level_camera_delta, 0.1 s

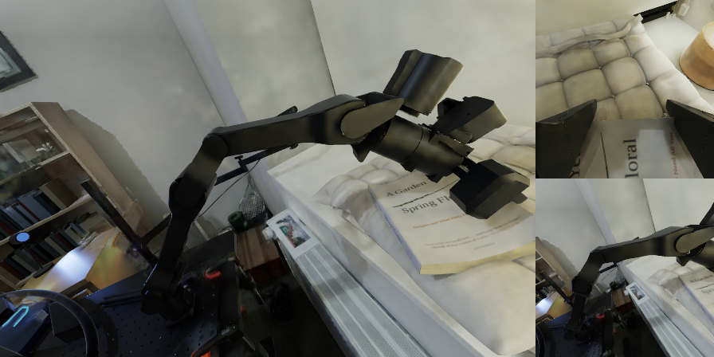R 250 263 283, 72 69 -12, -16 0 -99, 79. Camera 411, -17 42 89, 92 38 0

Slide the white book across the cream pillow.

R494507497500503504501
